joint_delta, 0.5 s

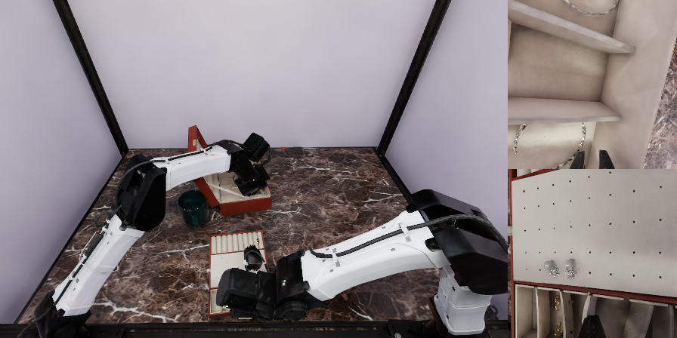R joints 90 112 70 -23 22 79, 86 33 37, 39 36 -85, 12 -93 -34, 2. L joints -44 145 130 -46 0 -68, 436 -20 49, 34 -33 -88, 33 -83 44, 13. Camera -166 5 652, 76 0 -65, -1 -100 0

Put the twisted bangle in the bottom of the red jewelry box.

R493517500507477501498 L500472512482500499499
